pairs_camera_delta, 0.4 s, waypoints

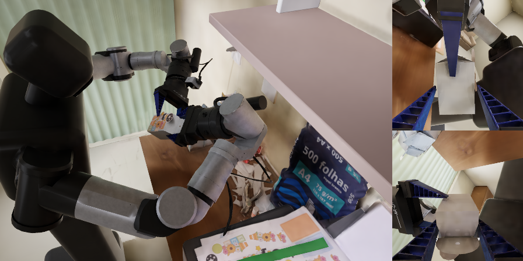R -74 -10 848, -62 7 78, -32 89 -33, 62. L -93 -37 879, -12 84 -52, -67 -46 -59, 77. Camera 816, 0 -72 -69

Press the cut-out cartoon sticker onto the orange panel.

R: position x=+0 y=+0 z=+0 rotation rx=+0.0 ry=+0.0 rz=-0.1 grip=-3 | L: position x=-7 y=+14 z=-4 rotation rx=+0.0 ry=+0.2 rz=+0.2 grip=-6
